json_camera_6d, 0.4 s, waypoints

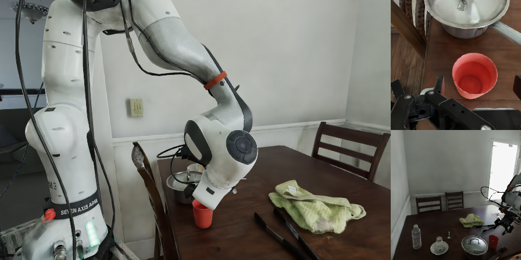R 31 216 697, -19 53 82, 96 -7 26, 88. Camera 498, -3 -98 -22
{"arm": {"position": [0.031, 0.216, 0.697], "rotation": [-0.200, -0.842, 0.501, 0.962, -0.072, 0.263], "gripper": 0.088}}

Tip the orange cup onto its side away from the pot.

{"arm": {"position": [0.045, 0.256, 0.672], "rotation": [-0.185, -0.886, 0.425, 0.965, -0.081, 0.250], "gripper": 0.088}}
